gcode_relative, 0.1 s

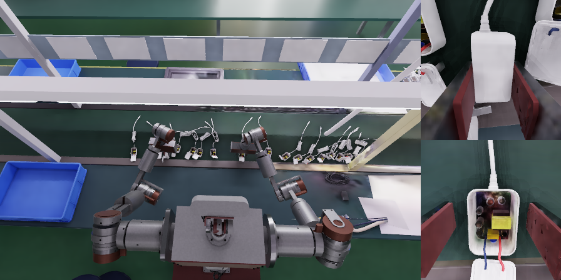R 574 -141 27, 22 0 -98, -6 -100 -1, 56. L 550 331 31, 0 -1 -100, -13 -99 1, 24. Camera -127 9 1393, 50 3 -86, 4 -100 -2

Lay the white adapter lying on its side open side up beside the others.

T1 G91 G1 X-0.1 Y-0.1 Z-1.1 A0.0 B0.0 C0.0 S22.5
T2 G91 G1 X0.0 Y0.0 Z0.0 A0.0 B0.0 C0.0 S11.8
